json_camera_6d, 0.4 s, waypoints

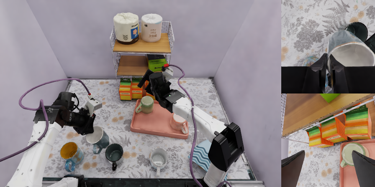R 42 -46 820, -15 -45 88, 83 43 36, 90. L -229 170 705, 44 29 85, 74 43 -53, 7. Camera 862, 0 -64 -77
{"right": {"position": [0.042, -0.046, 0.820], "rotation": [0.541, -0.782, -0.308, 0.828, 0.432, 0.359], "gripper": 0.090}, "left": {"position": [-0.229, 0.170, 0.705], "rotation": [0.513, -0.858, 0.024, 0.737, 0.425, -0.526], "gripper": 0.007}}

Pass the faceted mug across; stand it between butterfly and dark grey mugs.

{"right": {"position": [0.048, -0.012, 0.874], "rotation": [0.341, -0.867, -0.363, 0.925, 0.378, -0.034], "gripper": 0.090}, "left": {"position": [-0.266, 0.234, 0.732], "rotation": [0.681, -0.721, 0.124, 0.687, 0.572, -0.447], "gripper": 0.000}}
